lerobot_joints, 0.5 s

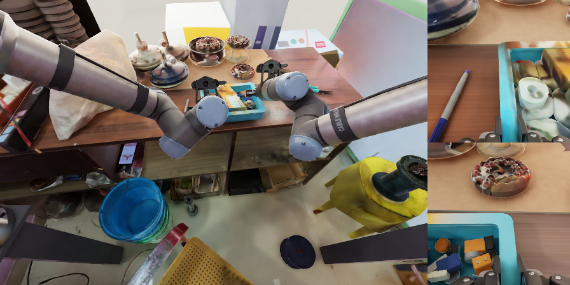R joints -23 -133 -100 -7 49 47, 560 -132 401, 75 10 -66, 14 -99 1, 19. L joints -146 -136 -93 -14 133 -53, 457 90 404, 75 10 -66, 14 -99 0, 19. Camera -76 57 895, 59 0 -81, 0 -100 0
{"right_j1.pos": -22.5, "right_j2.pos": -133.5, "right_j3.pos": -99.7, "right_j4.pos": -6.7, "right_j5.pos": 49.4, "right_j6.pos": 47.3, "right_grip.pos": 22, "left_j1.pos": -145.8, "left_j2.pos": -135.6, "left_j3.pos": -93.2, "left_j4.pos": -14.2, "left_j5.pos": 132.5, "left_j6.pos": -53.2, "left_grip.pos": 22}

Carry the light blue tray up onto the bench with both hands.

{"right_j1.pos": -22.5, "right_j2.pos": -133.6, "right_j3.pos": -99.8, "right_j4.pos": -6.0, "right_j5.pos": 49.5, "right_j6.pos": 47.5, "right_grip.pos": 44, "left_j1.pos": -145.7, "left_j2.pos": -135.7, "left_j3.pos": -93.3, "left_j4.pos": -13.7, "left_j5.pos": 132.4, "left_j6.pos": -52.7, "left_grip.pos": 44}
